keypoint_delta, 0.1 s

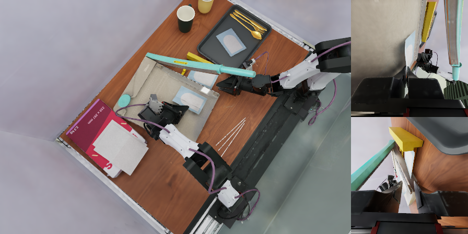R 213 902 360, -82 38 43, 38 92 -10, 36. L 41 892 251, 45 51 74, 24 -86 44, 1. Camera 954, 0 97 22, 100 0 0

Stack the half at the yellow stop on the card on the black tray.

R501501499501506500499497501 L500500500499504498501496502
